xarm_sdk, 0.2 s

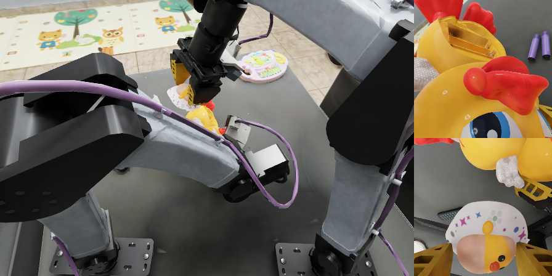R 279 68 230, -5 37 -93, -84 -52 -16, 48. L 249 15 84, 84 26 -47, -2 -86 -50, 82. Camera -70 26 551, 58 0 -81, 3 -100 2
right.set_servo_cartesian([278.5, 68.3, 229.5, -170.2, 20.0, -54.8])
right.set_gripper_position(443)
left.set_servo_cartesian([248.8, 15.0, 83.8, -133.0, -46.4, -39.0])
left.set_gripper_position(747)

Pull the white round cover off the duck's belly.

right.set_servo_cartesian([278.4, 68.4, 229.6, -170.2, 20.0, -54.8])
right.set_gripper_position(276)
left.set_servo_cartesian([232.8, 15.3, 95.5, -151.6, -62.5, -22.7])
left.set_gripper_position(378)
